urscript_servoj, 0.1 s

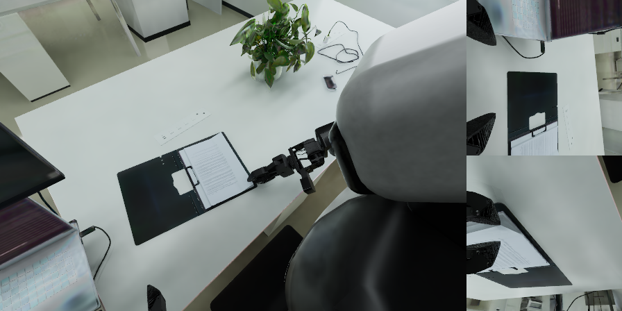R joints 9 -43 17 -98 68 -37 12, 352 -130 39, 43 69 -58, 31 49 82, 23. L joints 56 7 50 -160 27 48 -34, 270 345 254, 79 -20 -57, -26 -97 -2, 92. Camera 115 178 798, 41 -37 -83, -67 -75 0
servoj([0.1543, -0.7495, 0.3051, -1.7066, 1.1910, -0.6514, 0.2082]) # right
rq_move(191) # right
servoj([0.9765, 0.1158, 0.8710, -2.7980, 0.4690, 0.8350, -0.5851]) # left
rq_move(0) # left

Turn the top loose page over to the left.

servoj([0.1524, -0.7495, 0.3015, -1.7430, 1.1853, -0.6424, 0.2509]) # right
rq_move(203) # right
